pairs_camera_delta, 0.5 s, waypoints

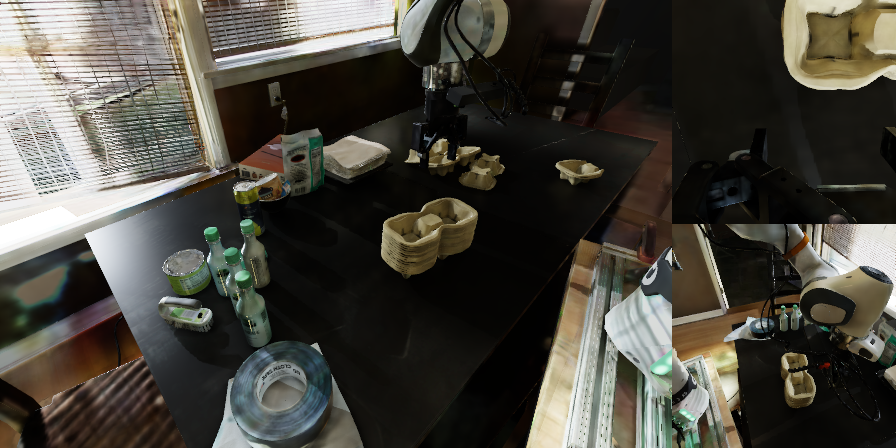R 240 -142 780, 7 88 47, -86 29 -42, 83. Camera 540, -4 -81 -58

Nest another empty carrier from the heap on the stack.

position x=+50 y=-123 z=+169 rotation rx=+17.0 ry=-8.8 rz=+6.2
